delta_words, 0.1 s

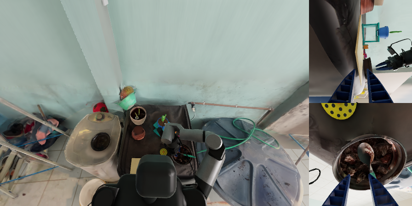R 198 967 338, 33 94 -11, 56 -10 82, 35. L -143 1060 156, 46 1 89, 3 -100 -1, 21. Camera 1063, 1 75 66, 100 -1 0

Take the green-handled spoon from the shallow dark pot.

R right 49 up 10 near 3 tipnear 5 ccw 8 tipright 4 close 1 L tipaway 0 close 1
